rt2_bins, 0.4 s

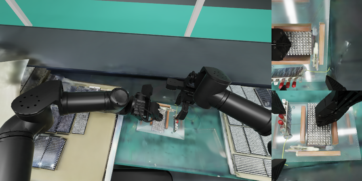R 429 -229 44, -24 15 -96, 95 -18 -26, 98. L 397 -129 26, 0 -42 -91, -18 -89 41, 0. Camera 163 -4 740, 50 1 -87, 1 -100 0

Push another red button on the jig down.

0 128 128 124 128 128 128 26 128 128 128 128 128 128 255
